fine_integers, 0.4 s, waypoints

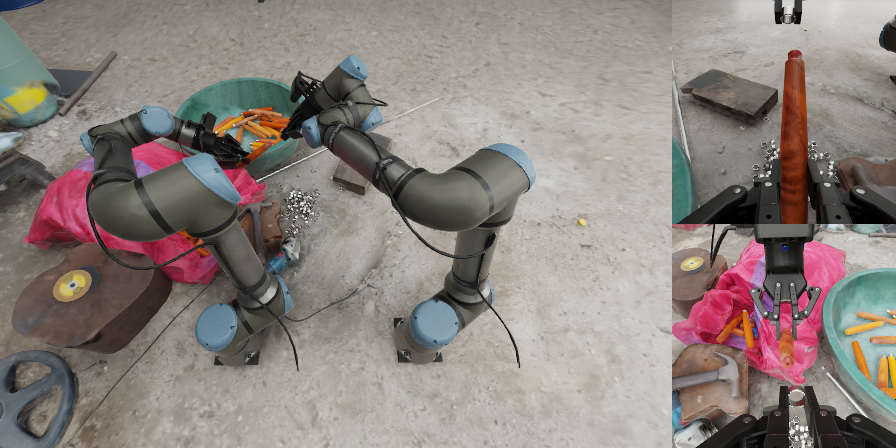R 566 127 376, 0 74 -67, 100 0 0, 17. L 557 277 284, 2 -82 -57, -100 -2 0, 25. Camera -199 -45 1006, 55 1 -84, -1 -100 -2
56597,12661,37569,-17245,-17291,-7679,1679,55740,27659,28410,16594,-16202,8695,2480

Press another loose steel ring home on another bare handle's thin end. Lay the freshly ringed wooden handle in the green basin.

56553,13153,37135,-17260,-17281,-7668,3,56402,27275,28488,16254,-16141,8785,27
